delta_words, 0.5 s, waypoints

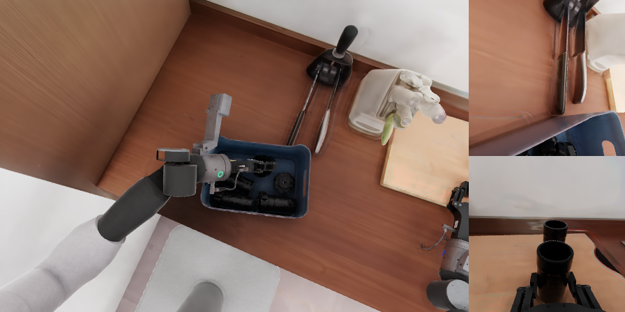R 580 718 104, 47 14 87, 88 -5 -46, 41. L 70 722 172, 68 71 20, 73 -63 -24, 55. Camera 770, 0 97 26, 100 0 0

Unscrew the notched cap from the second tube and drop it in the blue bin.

R left 4 up 3 near 3 ccw 1 open 15 L left 1 up 2 near 2 tipaway 0 open 10
